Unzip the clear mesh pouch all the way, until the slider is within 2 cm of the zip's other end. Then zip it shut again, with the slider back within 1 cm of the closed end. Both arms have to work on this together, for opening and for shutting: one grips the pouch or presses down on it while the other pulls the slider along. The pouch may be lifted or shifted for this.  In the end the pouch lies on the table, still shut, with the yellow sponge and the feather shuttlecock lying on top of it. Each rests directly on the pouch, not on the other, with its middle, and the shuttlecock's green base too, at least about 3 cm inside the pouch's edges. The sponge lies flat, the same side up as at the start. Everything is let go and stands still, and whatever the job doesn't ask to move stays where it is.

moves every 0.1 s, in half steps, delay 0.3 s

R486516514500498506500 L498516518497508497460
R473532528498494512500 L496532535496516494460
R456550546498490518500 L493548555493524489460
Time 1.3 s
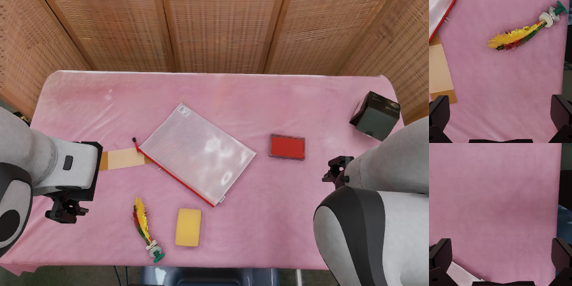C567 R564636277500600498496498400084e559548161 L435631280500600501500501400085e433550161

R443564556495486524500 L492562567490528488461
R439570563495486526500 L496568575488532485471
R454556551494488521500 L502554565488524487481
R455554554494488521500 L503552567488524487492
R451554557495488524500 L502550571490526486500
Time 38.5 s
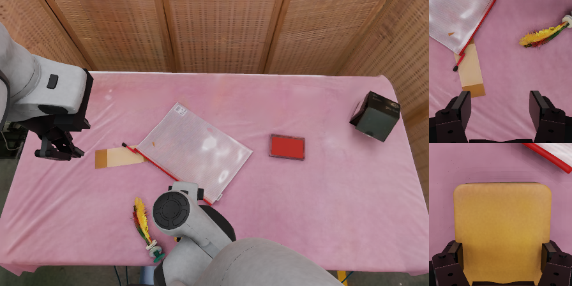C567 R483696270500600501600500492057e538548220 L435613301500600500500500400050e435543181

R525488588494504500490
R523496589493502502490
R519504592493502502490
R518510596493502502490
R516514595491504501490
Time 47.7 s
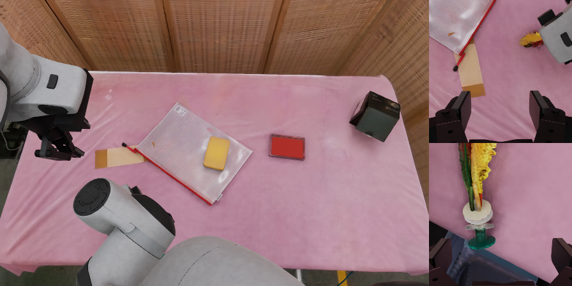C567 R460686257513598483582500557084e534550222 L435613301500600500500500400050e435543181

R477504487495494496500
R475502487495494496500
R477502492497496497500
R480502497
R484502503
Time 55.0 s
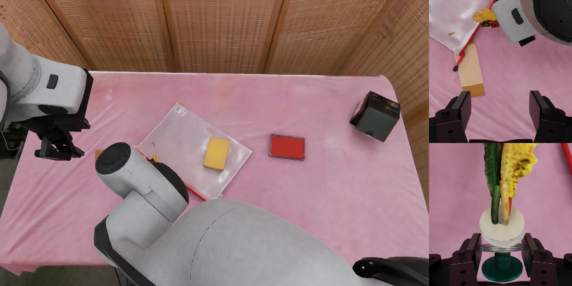C567 R468685276513598483587497549034e536552228 L435613301500600500500500400050e435543181

R505508568490504503490
R505510572490504503490
R506508583491504501490
R504508565491502501490
R502510571491502501490
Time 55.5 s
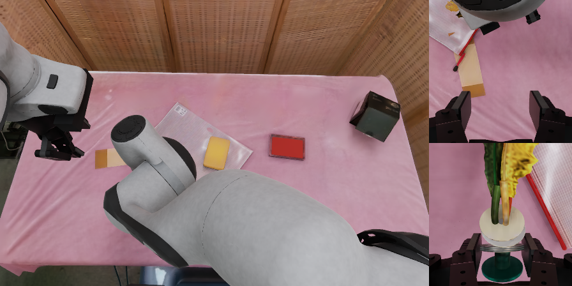C567 R471684290511598482590498543034e536555234 L435613301500600500500500400050e435543181

R502512577491504501490
R504512589491504501490
R502512571493502502490
R500518575493502502490
R499522578493502502490
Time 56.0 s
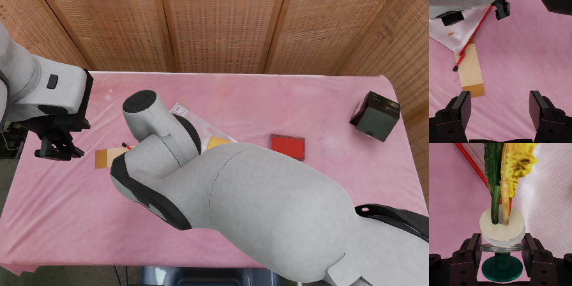C567 R473684303509598480593498536034e535559240 L435613301500600500500500400050e435543181

R497524589492504499490
R498522570492502499490
R496542558493500502490
R494556545493500502490
R494562538494498500490
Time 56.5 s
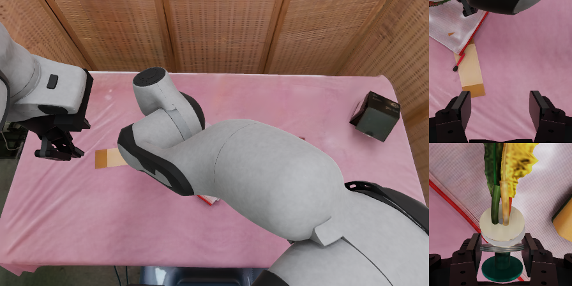C567 R475685317508598480595499531034e535565247 L435613301500600500500500400050e435543181

R494560534494498500490
R493548530
R492542521
R493536512
R493534508
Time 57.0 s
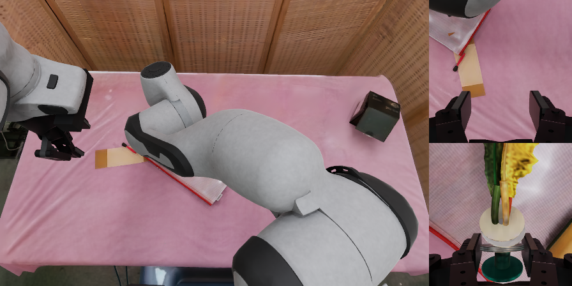C567 R475693325508597478596499528034e533573254 L435613301500600500500500400050e435543181

R494526504
R494526504
R493528506
R493530506
R493532506
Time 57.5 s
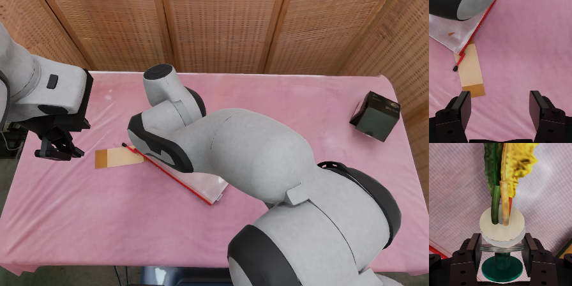C567 R475697326508597477596499528034e532577256 L435613301500600500500500400050e435543181

R493528506
R493522506
R493516506
R493514506
R493512506
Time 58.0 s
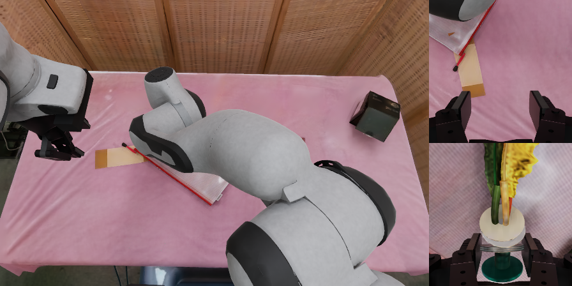C567 R475700326508597477596499528034e532578257 L435613301500600500500500400050e435543181

R496512505
R497510503
R497506501
hold
hold
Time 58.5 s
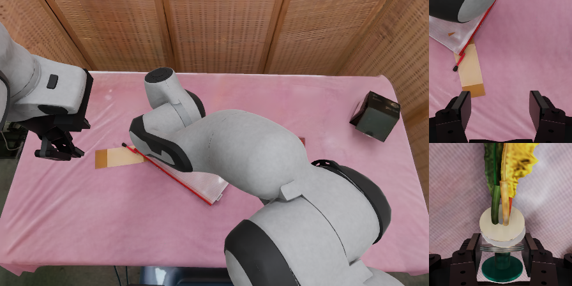C567 R475702327508597477596499528034e531579258 L435613301500600500500500400050e435543181

hold
hold
R501502498499502502527
R501502498499502502527
R501502498499502502527
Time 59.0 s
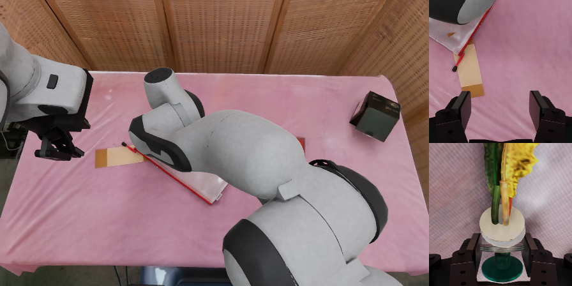C567 R474702327508597477595499530034e531580258 L435613301500600500500500400050e435543181

R499500497499502502520
R499496497499500502512
R497494497
R497494497
R497494497
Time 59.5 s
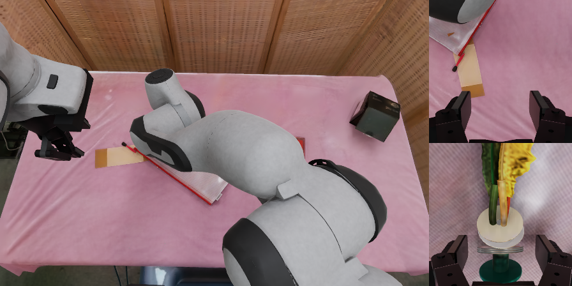C567 R475703327508597477596499530060e531580258 L435613301500600500500500400050e435543181

R499494497
R499494497
R501494498
R501494498
R501494498
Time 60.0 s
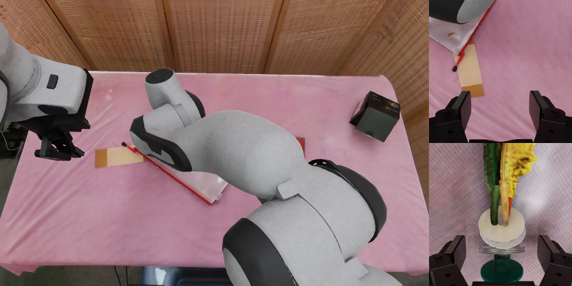C567 R474703327507597477596500530061e531580258 L435613301500600500500500400050e435543181

R501474498
R501454496
R502416494
R505386491
R507362492
R510352491
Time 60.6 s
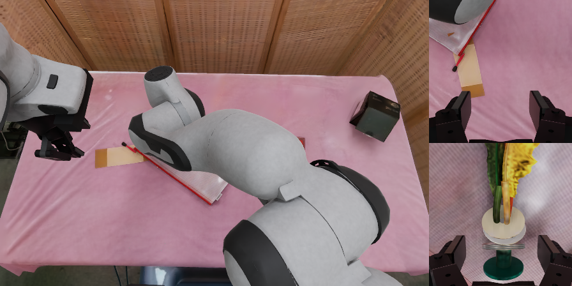C567 R474699328507597477596500530061e531579257 L435613301500600500500500400050e435543181

R510350491
R510354491
R509402493
R508448495
R508488495
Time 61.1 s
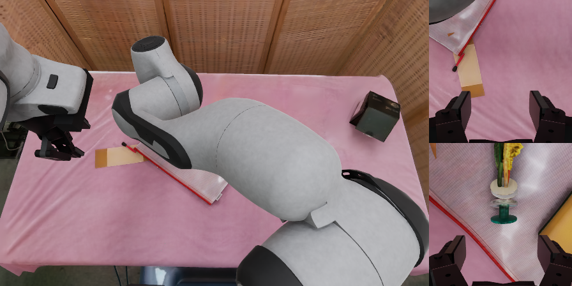C567 R473674328506597478595500530061e534569251 L435613301500600500500500400050e435543181

R508510495
R508512496
R505510498
R502506501
hold
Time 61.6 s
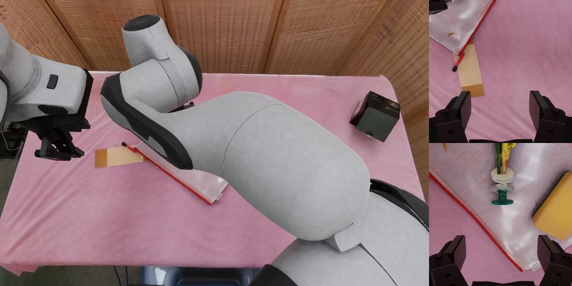C567 R474663327507597478595500530061e535565247 L435613301500600500500500400050e435543181

R499498504
R499496504
R499496504
R499498504
hold
hold
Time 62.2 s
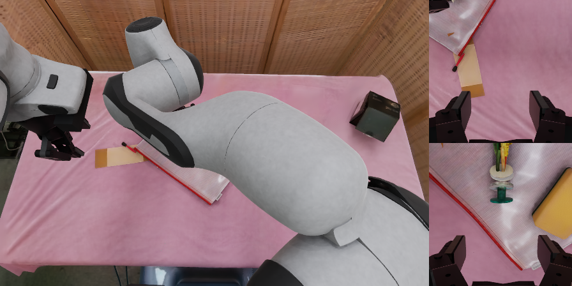C567 R474665327507597476596501530061e536566248 L435613301500600500500500400050e435543181

hold
hold
hold
hold
hold
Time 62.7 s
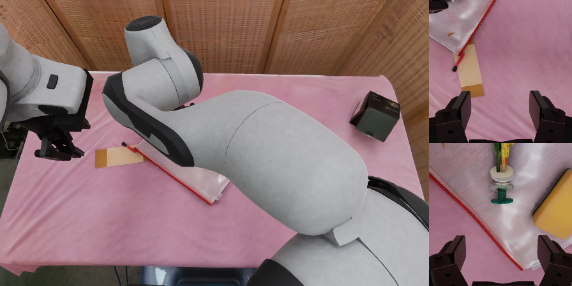C567 R474664327507597476596501530061e536566248 L435613301500600500500500400050e435543181

hold
hold
hold
hold
hold
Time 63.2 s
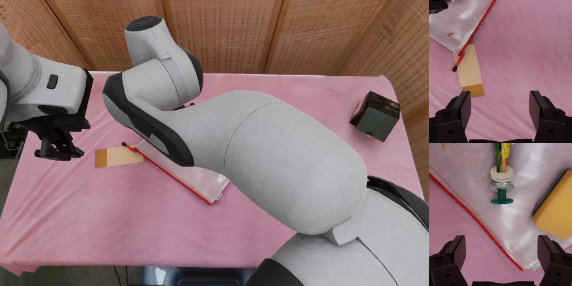C567 R474665327507597476596501530061e536566249 L435613301500600500500500400050e435543181

hold
hold
hold
hold
hold
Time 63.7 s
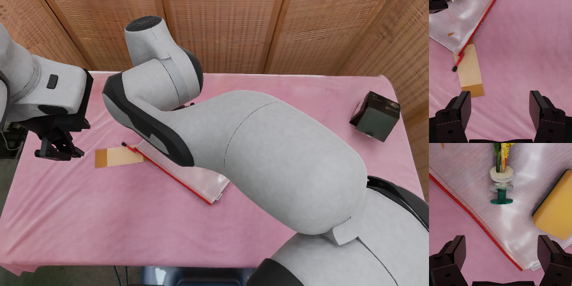C567 R474665327507597476596501530061e536566249 L435613301500600500500500400050e435543181

done
